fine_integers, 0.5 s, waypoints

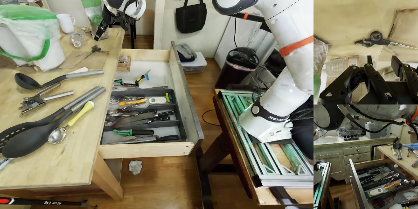R 809 -403 80, 63 3 -77, -5 100 0, 41. Camera 486 372 419, -3 -66 -75, -100 -2 5
80940,-40334,7979,-612,24568,222,4096

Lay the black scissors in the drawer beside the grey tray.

82165,-40686,1910,-695,24759,228,4022
